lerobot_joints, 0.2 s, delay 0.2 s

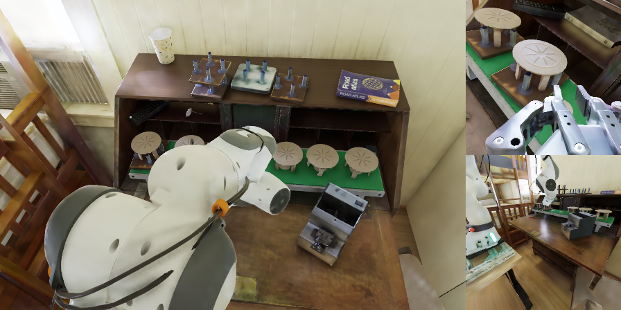R joints -52 14 25 -130 97 132 26, 613 -152 183, 79 46 -41, 58 -79 22, 25. Camera -18 -202 947, 64 -1 -77, -6 -100 -4
{"j1.pos": -52.4, "j2.pos": 13.7, "j3.pos": 25.2, "j4.pos": -129.9, "j5.pos": 97.3, "j6.pos": 132.0, "j7.pos": 26.4, "grip.pos": 28}

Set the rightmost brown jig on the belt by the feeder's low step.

{"j1.pos": -53.8, "j2.pos": 22.1, "j3.pos": 25.4, "j4.pos": -127.1, "j5.pos": 102.7, "j6.pos": 125.9, "j7.pos": 25.8, "grip.pos": 30}
